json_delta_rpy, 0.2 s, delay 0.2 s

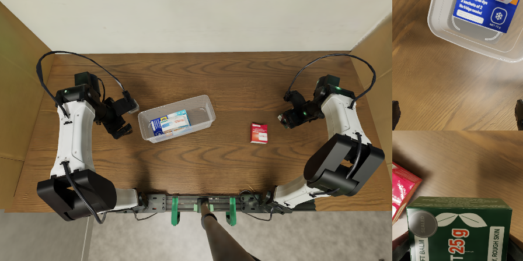R 337 -363 106, 14 12 -98, 47 -88 -5, 64. L 296 305 177, 13 -13 -98, -80 -60 -3, 90. Camera 42 19 838, 32 1 -95, 0 -100 -1

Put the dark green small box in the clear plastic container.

{"right": {"position": {"x": 2.2, "y": 28.4, "z": 6.8}, "rotation": {"roll": -0.2, "pitch": 0.2, "yaw": -0.8}, "grip": 0.66}, "left": {"position": {"x": -3.9, "y": 15.0, "z": 4.6}, "rotation": {"roll": -0.4, "pitch": -0.6, "yaw": 1.6}, "grip": 1.00}}
